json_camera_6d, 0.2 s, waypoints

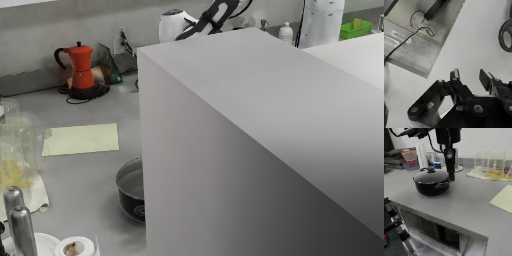R -73 -68 1847, -3 88 48, -58 38 -72, 41. Camera 1025, 0 -88 -48
{"arm": {"position": [-0.073, -0.068, 1.847], "rotation": [0.816, 0.301, -0.494, -0.578, 0.377, -0.724], "gripper": 0.041}}

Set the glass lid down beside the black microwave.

{"arm": {"position": [-0.073, -0.034, 1.764], "rotation": [0.929, 0.174, -0.328, -0.371, 0.445, -0.815], "gripper": 0.070}}
